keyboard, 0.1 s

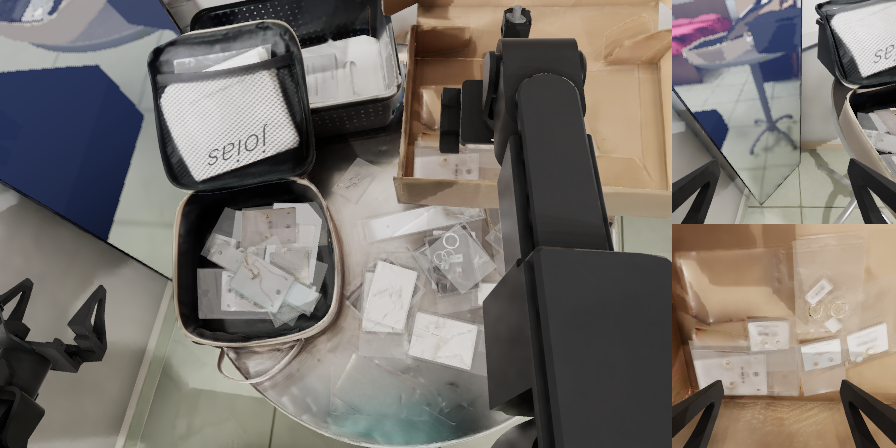R 112 580 276, 1 99 13, 100 0 -8, 93. L -432 633 126, 10 38 92, 99 1 -11, 99. Camera 750, -12 95 30, 99 13 0

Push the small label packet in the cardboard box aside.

R> a1 f3 s1
